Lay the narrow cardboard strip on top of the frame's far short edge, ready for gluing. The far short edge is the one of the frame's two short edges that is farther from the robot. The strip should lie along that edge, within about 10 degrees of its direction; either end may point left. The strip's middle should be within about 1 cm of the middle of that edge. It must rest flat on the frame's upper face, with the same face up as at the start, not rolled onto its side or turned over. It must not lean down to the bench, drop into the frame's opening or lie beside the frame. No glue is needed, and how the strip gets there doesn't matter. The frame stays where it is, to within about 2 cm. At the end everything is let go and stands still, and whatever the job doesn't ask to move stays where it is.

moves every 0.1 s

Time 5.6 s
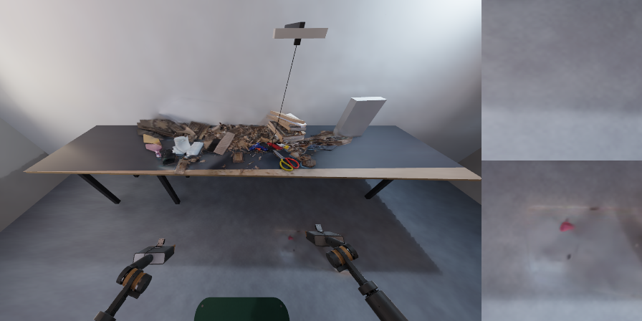C544 R607716322501586552600501496072e611641208 L396718307500585553600500500072e391640194 E500544

R499497502e501500502
R497488509500502502500e503500507
R493476517501505505500e506500514 L500501499
R489464523501507506500e509499520
R485455526500507508500e511498527
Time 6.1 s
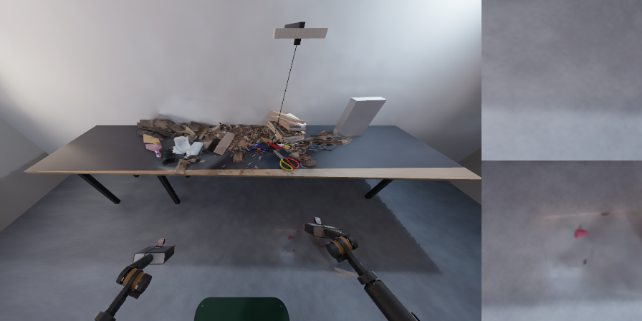C544 R602704329498586551599510488072e614641215 L396718307500585553600500500072e391640194 E500544

R480447527500507509500e513496532
R477440524500508509500e514494536
R474435518498507509500e515492539
R474433510497506509500e516489542
R474432502496506507500e517485542
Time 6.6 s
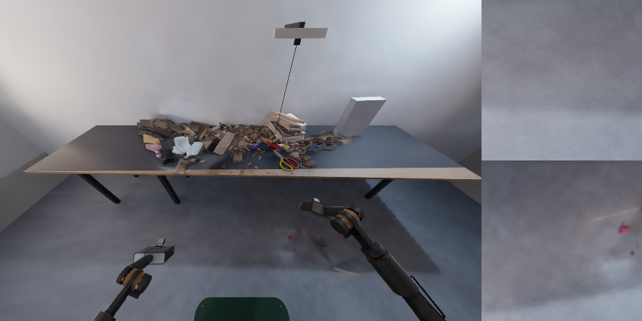C544 R588671337488587547592527472072e621637235 L396718307500585553600500500072e391640194 E500544

R479437492495505504500e517482542
R484440483495504502500e517480540
R492446476495505498500e517478538
R500452472496504495500e516476536
R507457469496504493500e515475533
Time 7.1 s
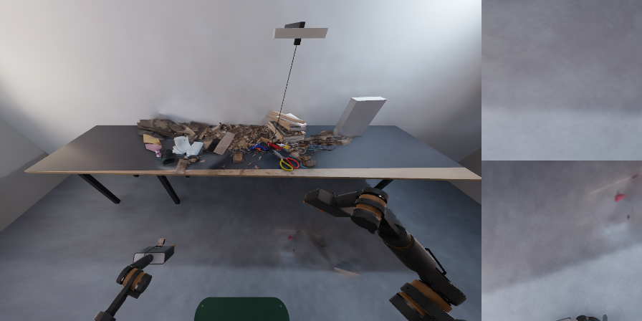C544 R582642324493592538589523461072e630626256 L396718307500585553600500500072e391640194 E500544

R515463470497505491500e514474530
R519468473499504489500e513475526
R522472476500504489500e511477522
R523476480501504490500e509480518
R521481485502504491500e508484513
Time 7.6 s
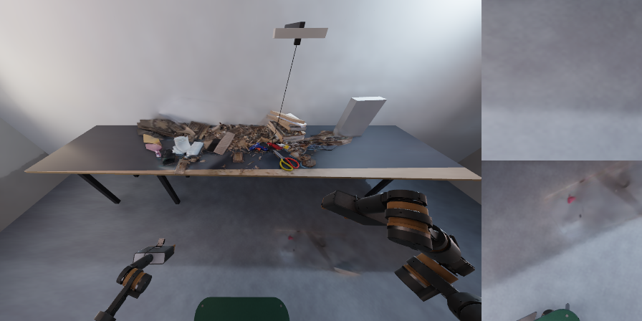C544 R593627311513593535588505453072e636614268 L396718307500585553600500500072e391640194 E500544

R517485489502503493500e505487510
R510492494501502496500e503493506
R504497498e501497502
hold
hold
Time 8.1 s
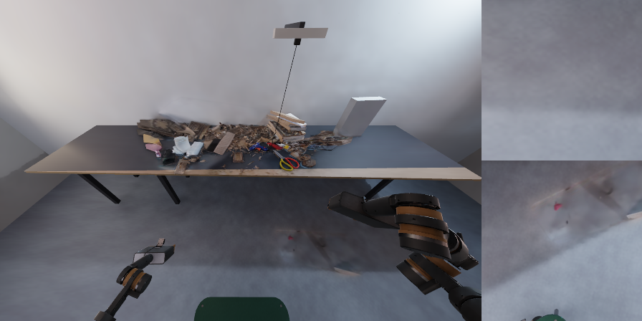C544 R596624308519592535587501451072e637611271 L396718307500585553600500500072e391640194 E500544

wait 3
B505500506
B510499511
B514498514
B518498517
B519497518
B520497519
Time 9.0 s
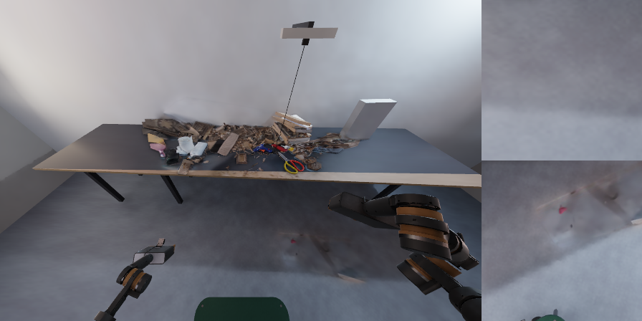C544 R596624308519592535587501451072e637611270 L396718307500585553600500500072e391640194 E500544

B520497519
B520497519
B520497519
B519497519
B519496519
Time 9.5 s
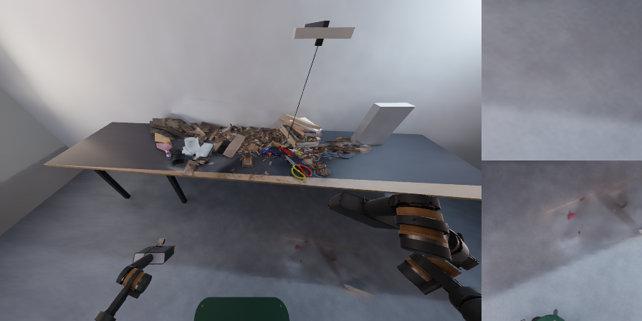C544 R596624308519592535587501451072e637611270 L396718307500585553600500500072e391640194 E500544

B519496519
B519496518
B520496518
B520497519
B520497519
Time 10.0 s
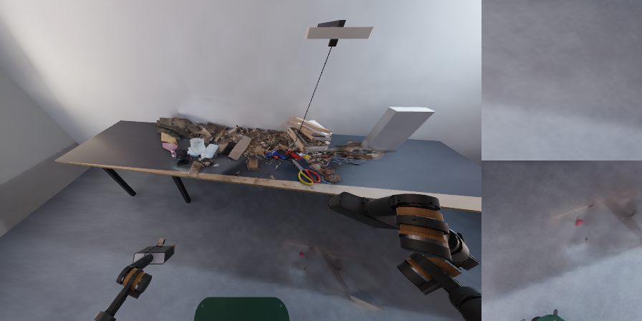C544 R596624308519592535587501451072e637611270 L396718307500585553600500500072e391640194 E500544

B520497519
B519497519
B519497519
B519497519
B519497519
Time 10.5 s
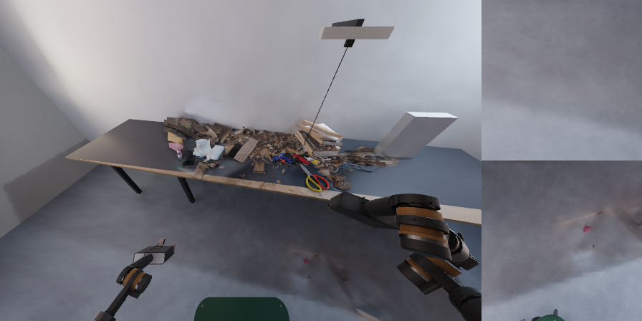C544 R596624308519592535587501451072e637611270 L396718307500585553600500500072e391640194 E500544

B520497519
B520497518
B520497518
B520497519
B520498519
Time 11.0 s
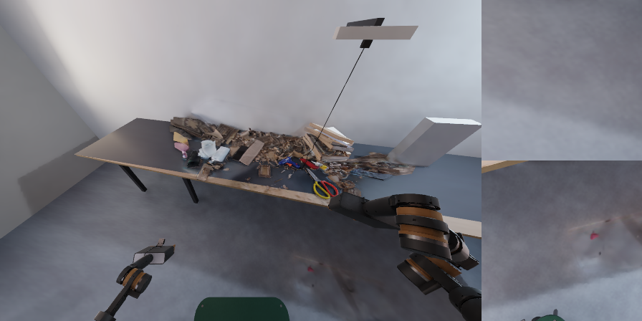C544 R596624308519592535587501451072e637611270 L396718307500585553600500500072e391640194 E500544

B520498519
B520498519
B520498519
B520499519
B519499519
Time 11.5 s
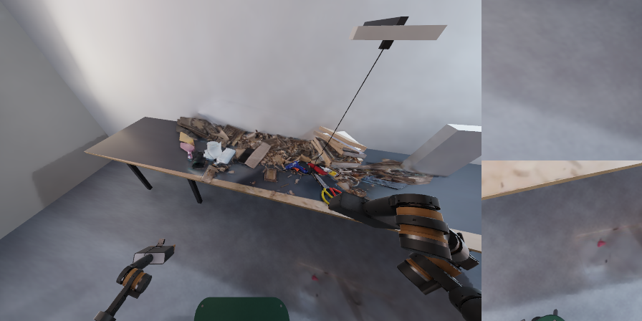C544 R596624308519592535587501451072e637611270 L396718307500585553600500500072e391640194 E500544

B519499519
B520499519
B520498518
B520498518
B520498519
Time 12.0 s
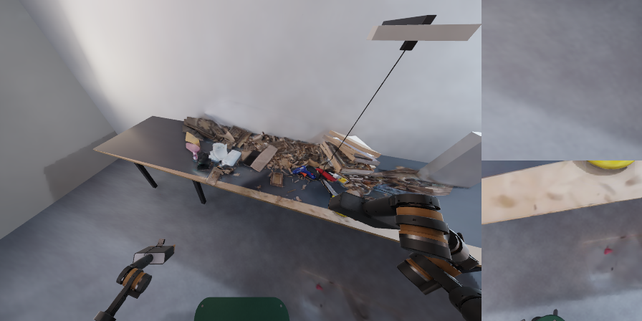C544 R596624308519592535587501451072e637611270 L396718307500585553600500500072e391640194 E500544

B520499519
B520499519
B520499519
B520498519
B520498519
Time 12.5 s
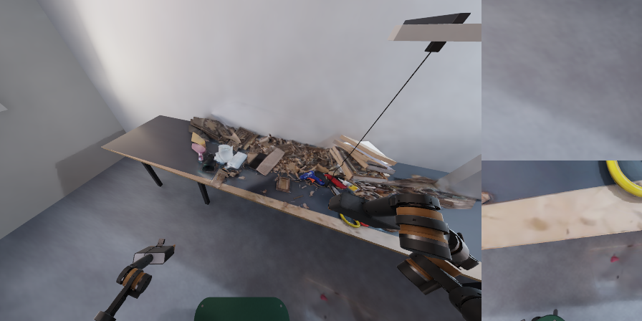C544 R596624308519592535587501451072e637611270 L396718307500585553600500500072e391640194 E500544

B520498519
B520498519
B520499518
B520499519
B520499519
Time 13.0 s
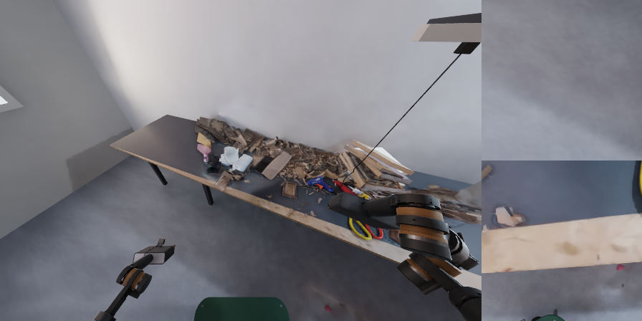C544 R596624308519592535587501451072e637611270 L396718307500585553600500500072e391640194 E500544

B520498519
B520498519
B520498519
B520498519
B520498519
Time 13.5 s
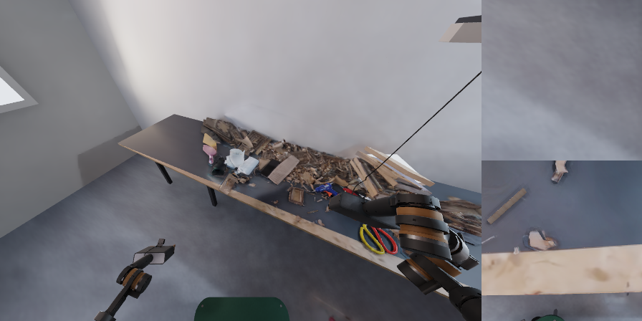C544 R596624308519592535587501451072e637611270 L396718307500585553600500500072e391640194 E500544

B520498519
B520498519
B520498518
B520498518
B520499519
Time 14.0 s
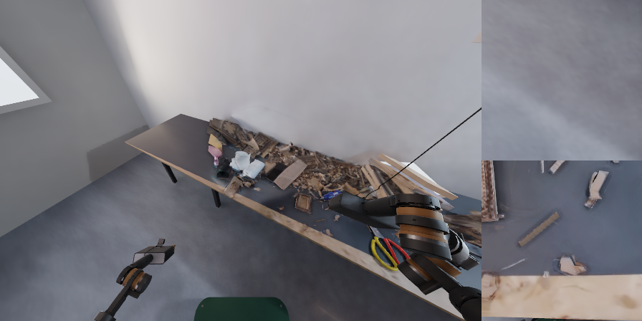C544 R596624308519592535587501451072e637611270 L396718307500585553600500500072e391640194 E500544

B520499519
B520499519
B520498519
B520498519
B520498519
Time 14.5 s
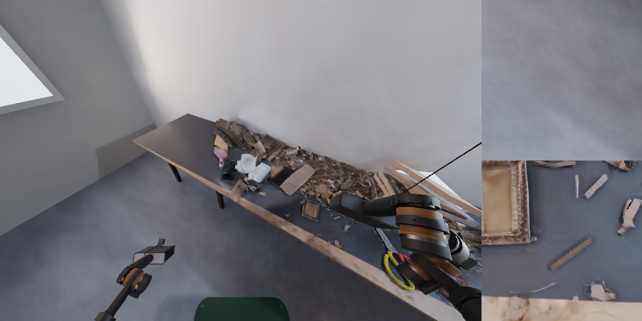C544 R596624308519592535587501451072e637611270 L396718307500585553600500500072e391640194 E500544

B520498519
B520498519
B520498519
B515498513
B510499508
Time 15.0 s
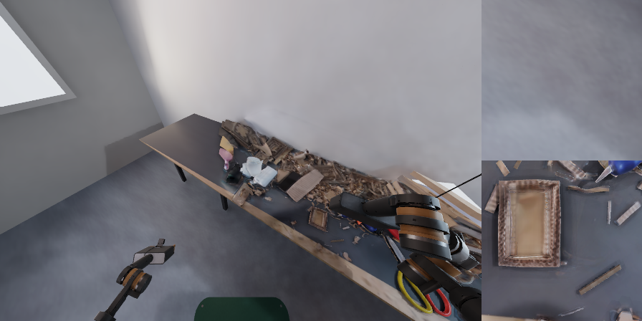C544 R596624308519592535587501451072e637611270 L396718307500585553600500500072e391640194 E500544

B506500504
hold
hold
hold
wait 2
R500503499499502501500e500501498
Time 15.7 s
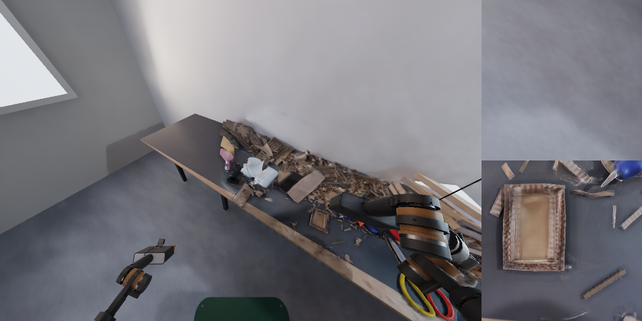C544 R596624308519592535587501451072e638611270 L396718307500585553600500500072e391640194 E500544

R501509496498507504500e502505494
R503517493497514508500e504509487
R504524490495521510500e506513481
R505528487493526512500e506514478
R506530484492529513500e507515474
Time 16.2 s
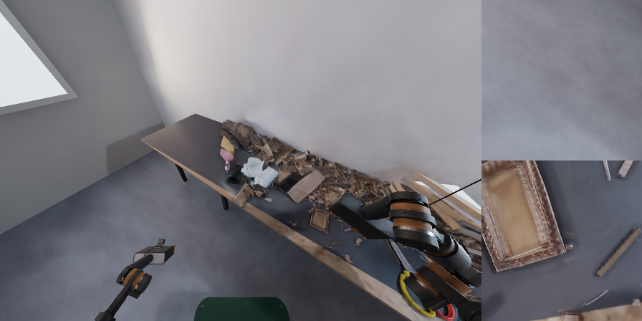C544 R598635303512597521562509422072e640617261 L396718307500585553600500500072e391640194 E500544

R507531482491530512500e507515472
R507531481491530510500e507514472
R508528482491529508500e506511473
R507523484492525507500e505509477
R505517488494519505500e504506482
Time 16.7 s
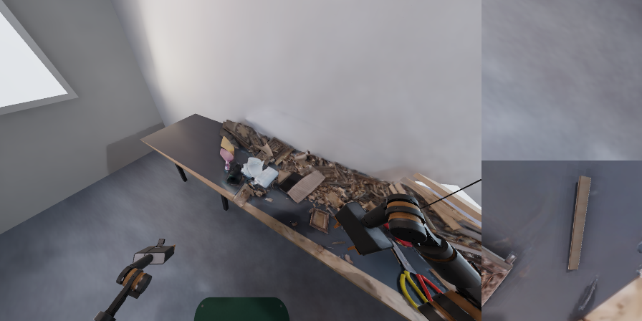C544 R601650294501600502512502401072e643623248 L396718307500585553600500500072e391640194 E500544

R503510493497510502500e503503490
R501503498499503501500e501501496
R500501499
hold
hold
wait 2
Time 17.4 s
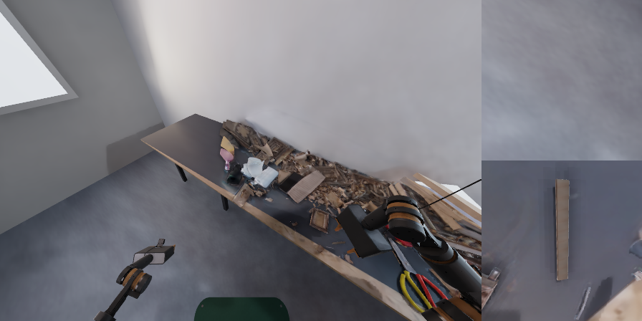C544 R601651293499600500506500400072e644624245 L396718307500585553600500500072e391640194 E500544

R500501500500500500460
R500501501500500500460
R500502501500500500460
R500503500500500500466
R500504500500500500478
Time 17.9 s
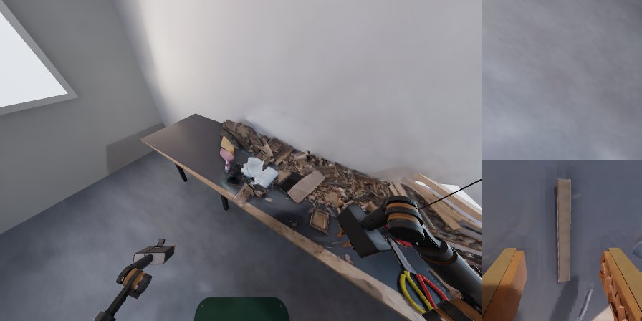C544 R601652293499600500506500400025e644624245 L396718307500585553600500500072e391640194 E500544

R500504500500500500489
R500505500
R500506500
R500506500
R500507500
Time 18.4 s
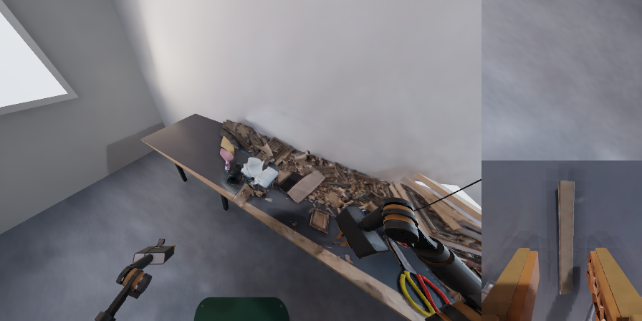C544 R601655293499600500506500400018e644624243 L396718307500585553600500500072e391640194 E500544

R500508500
R500507499
R500506499
R500506500
R500504500
